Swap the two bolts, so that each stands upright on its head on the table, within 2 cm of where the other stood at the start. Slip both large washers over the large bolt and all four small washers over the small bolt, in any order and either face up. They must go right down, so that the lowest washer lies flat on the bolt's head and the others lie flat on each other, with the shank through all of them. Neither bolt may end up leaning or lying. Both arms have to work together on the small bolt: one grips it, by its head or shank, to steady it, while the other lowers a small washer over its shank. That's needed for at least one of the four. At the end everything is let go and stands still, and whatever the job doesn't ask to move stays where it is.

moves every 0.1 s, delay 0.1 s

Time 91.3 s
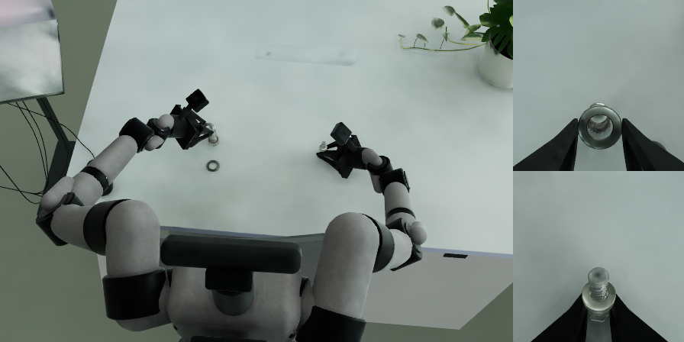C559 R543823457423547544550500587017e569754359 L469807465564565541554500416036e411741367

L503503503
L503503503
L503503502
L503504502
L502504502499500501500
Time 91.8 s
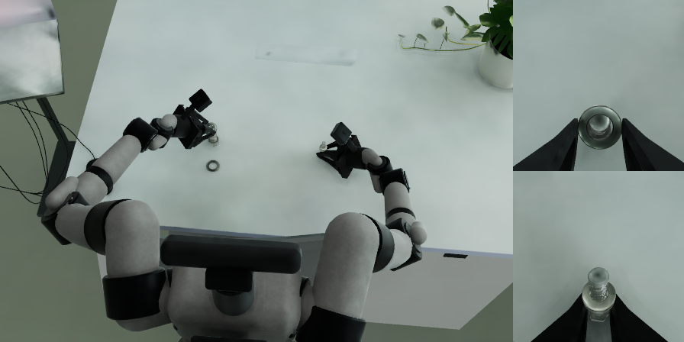C559 R543823457423547544550500587017e569754359 L471808466563566541554500416036e413742369

L502505501498500502500
L502505501495500507500
L502504501492500511500
L504502501492500513500
L504501501493500512500
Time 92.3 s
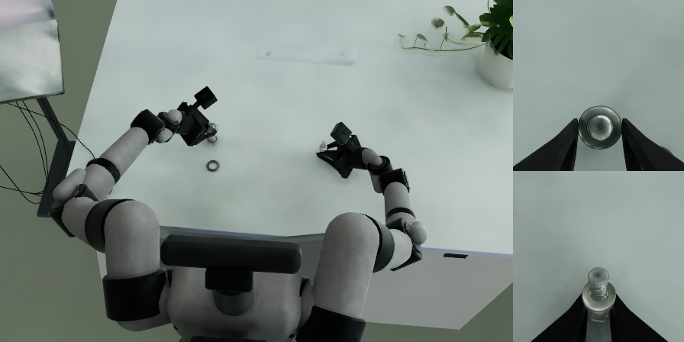C559 R543823457423547544550500587017e569754359 L471810468554576535555500416036e417740372

L504503500494501509500
L502505499496501506500
L501504498498500503500
L500504497
L500503497
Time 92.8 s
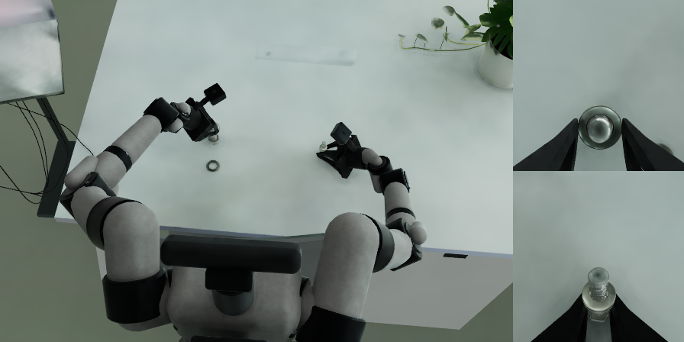C559 R543823457423547544550500587017e569754359 L472810468548582531554500416036e421737376

L500503497
L500503497
L500503497
L500502498
hold
hold
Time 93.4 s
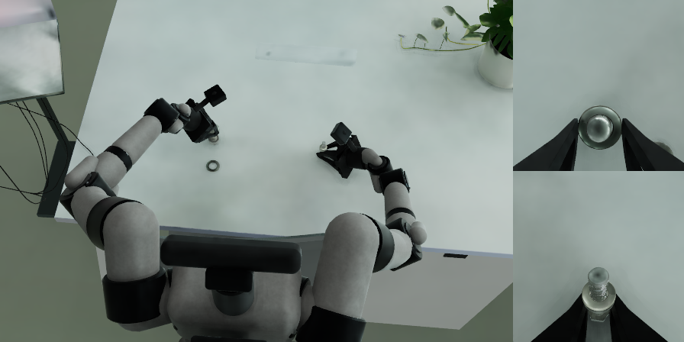C559 R543823457423547544550500587017e569754359 L472811467547583531554500416036e421738376

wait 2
L500505500
L500510500
L500516500
L501518501
L501517499
L501512500
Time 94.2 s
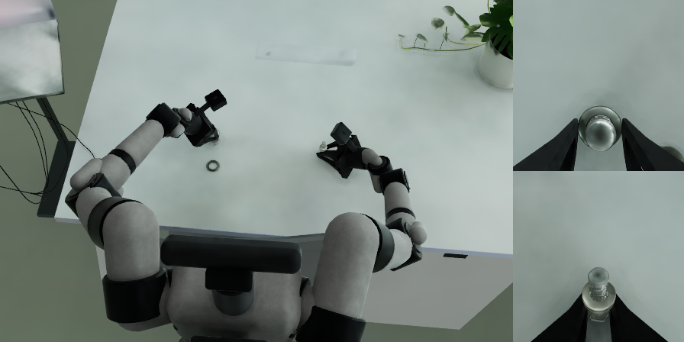C559 R543823457423547544550500587017e569754359 L472818467546584530555500416036e423739377

L500504502500500499514
L500501502500500499512
L501499502501500499508
hold
hold
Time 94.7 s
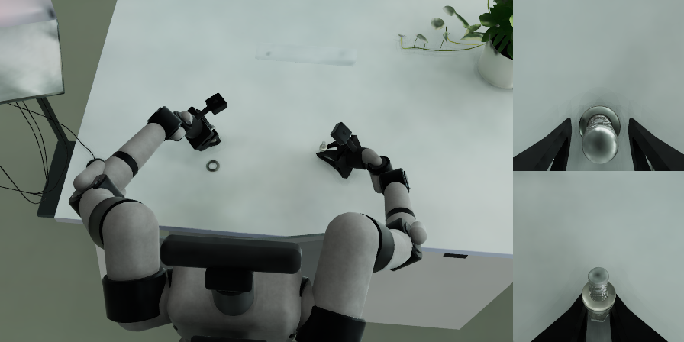C559 R543823457423547544550500587017e569754359 L472819467546584530555500416048e424740377

hold
L494495497
L488490493
L481483488499500501500
L475481484
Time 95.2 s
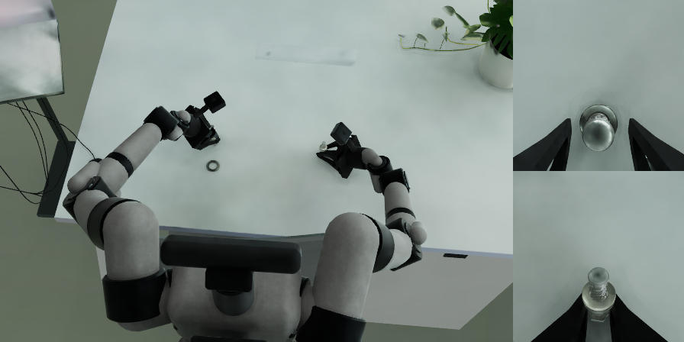C559 R543823457423547544550500587017e569754359 L469815465548583530554499416048e420738375

L486475484499503503500
L496469487499505504500
L505475484498510505500
L509484480497514505500
L505498479496514507500
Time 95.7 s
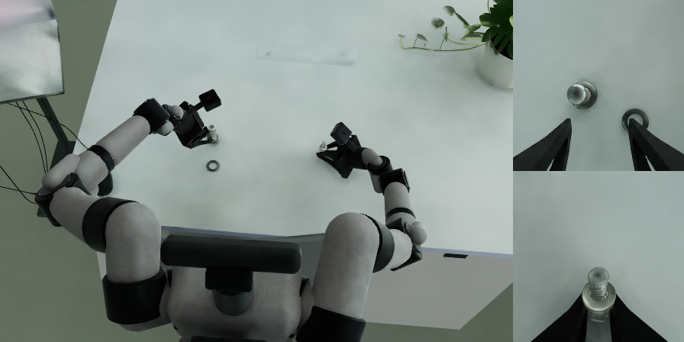C559 R543823457423547544550500587017e569754359 L469804457546586522542500409048e412731372

L503506481497513507500
L505520482497511505500
L508530483498509504500
L506534488498505502500
L504537490498502501500
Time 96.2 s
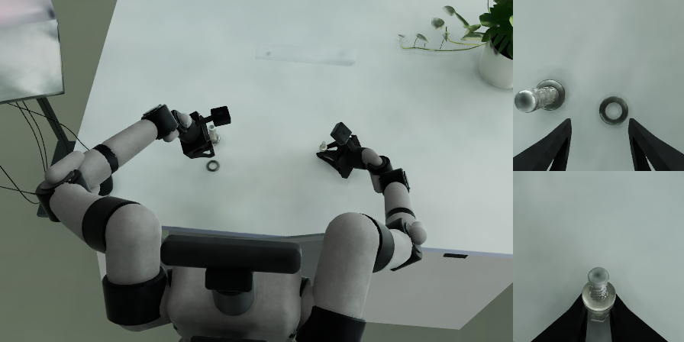C559 R543823457423547544550500587017e569754359 L471813450541590512527501404048e414730373

L501529494
L502520496
L502510499
L501504500
hold
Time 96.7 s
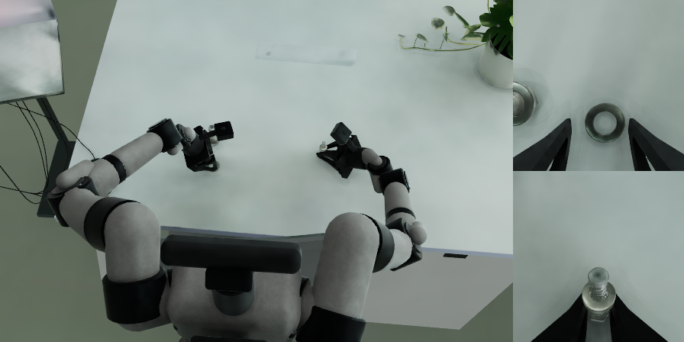C559 R543823457423547544550500587017e569754359 L472821448541591510526499403048e416735373

hold
L500504498
L500506497
L500506496
L500505496
L500505497
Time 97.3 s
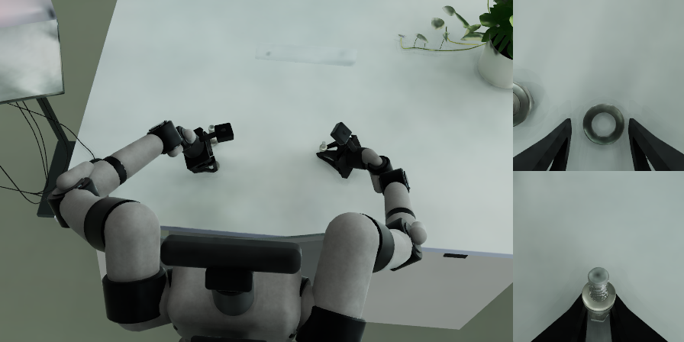C559 R543823457423547544550500587017e569754359 L472823448541591511527499404048e416736373

L500506497
L500507498
L500507498
L500504498
L500503499
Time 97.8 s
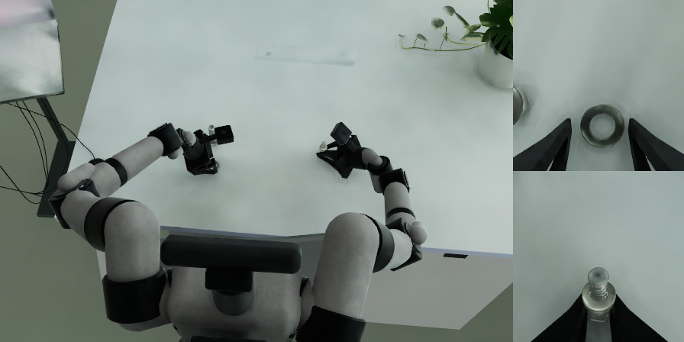C559 R543823457423547544550500587017e569754359 L472824447541591511526499404048e417737373

L500503499
L500503498
L500503498
L500503498
L500503498
L500503498
L500503498500500500495
L500503498500500500495
L500503498500500500493
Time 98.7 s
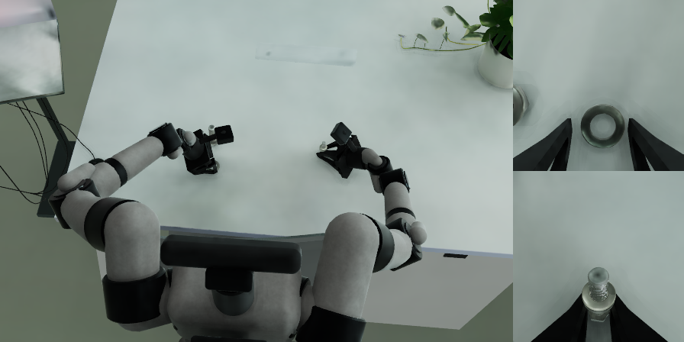C559 R543823457423547544550500587017e569754359 L472824447541591511526500403044e417737373

L500503499500500500493
L500503499500500500493
L499503499500500500493
L499503498500500500493
L499503499500500500495
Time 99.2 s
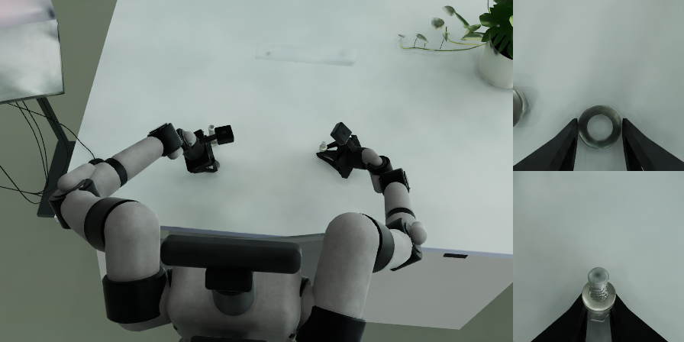C559 R543823457423547544550500587017e569754359 L472824447541591511526500403036e417737373

L499503499499500500495
L499503499499500501506
L499503498
L499502498
L499502497
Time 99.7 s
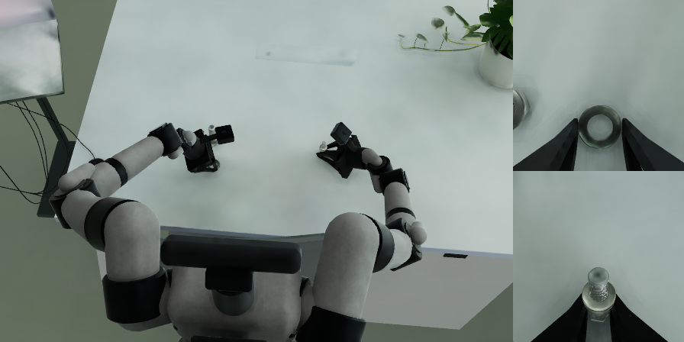C559 R543823457423547544550500587017e569754359 L472824448541591511526500403036e416736372

L499502498
L499502498
L499502498
L499502498
L499494499500500500500
L499486499
L495473505502496495500
L492462514505492490500
L485459526508488487500
L484463527509486484500
L486470522508487484500
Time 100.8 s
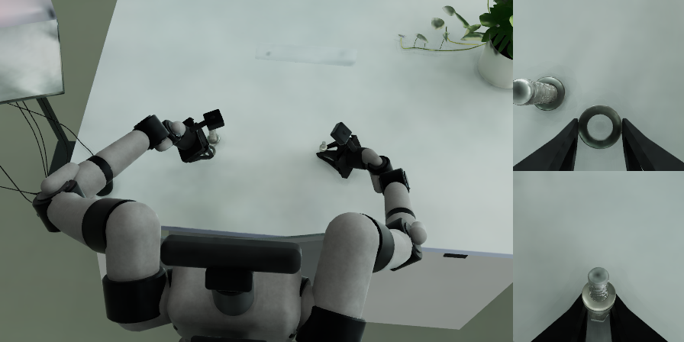C559 R543823457423547544550500587017e569754359 L468809454553581524540502408036e410734369

L487476517506488486500
L491479516505491488500
L495479515505493490500
L500490512504495493500
L503500511503497496500
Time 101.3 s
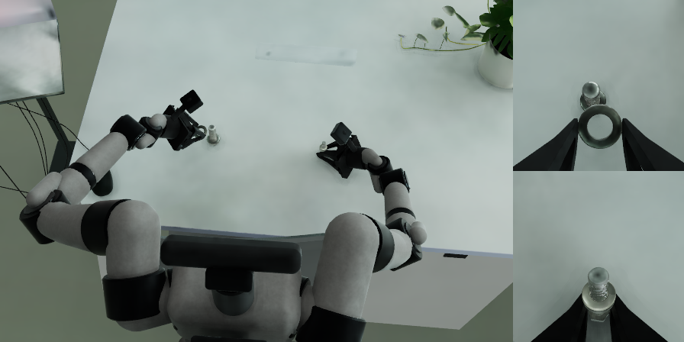C559 R543823457423547544550500587017e569754359 L464803461562568539553500415036e406736365

L506504509502498497500
L508504508
L506499506
L502494506
L499492506
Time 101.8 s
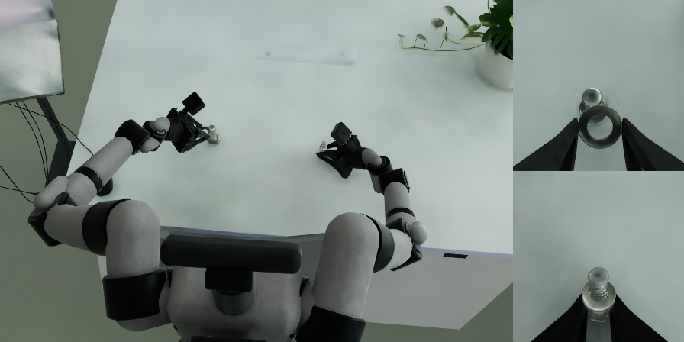C559 R543823457423547544550500587017e569754359 L467807462563567539554498416036e408739366

L499492506
L499492506
L499492506
L500495504
L500497502
L500498501
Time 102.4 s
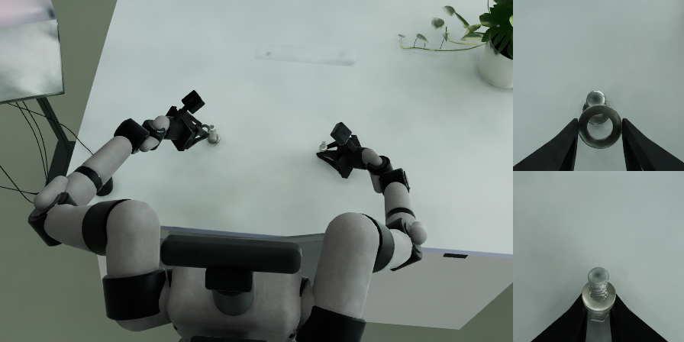C559 R543823457423547544550500587017e569754359 L466805463563566541555500416036e408739366

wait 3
L501500502
L503501504
L505501505
L505500504
L505500504
L505502503
L506503502
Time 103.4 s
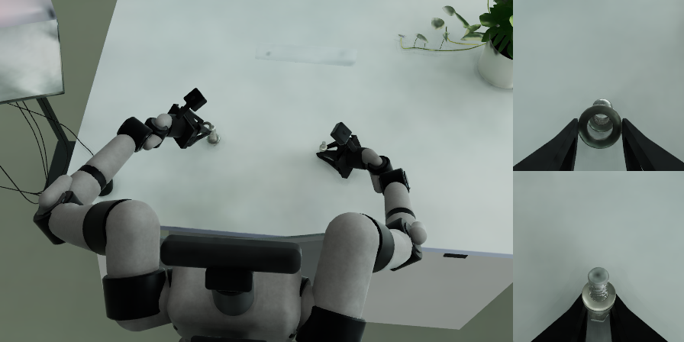C559 R543823457423547544550500587017e569754359 L468806465563566542555500417036e410740367

L504502501
L504502501
L504503502
L505504502
L506503502
